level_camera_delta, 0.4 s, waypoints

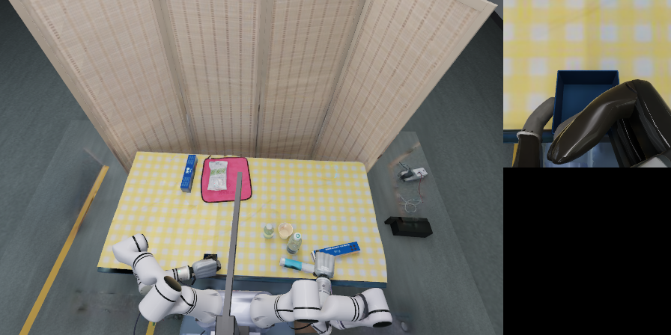R 333 1291 298, -23 96 19, 20 -14 97, 67, tips -17 86 132, -25 143 137, -30 87 92, -42 91 72, -59 88 68. L -163 1340 320, 3 90 44, 100 -1 -4, 63, tips 8 84 129, 24 136 140, 32 81 94, 39 80 74, 53 87 60. Camera 1418, 2 84 54, 100 -3 0

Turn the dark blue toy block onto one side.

R500500500500500500499t500500500i500500500 L519493518455481499474
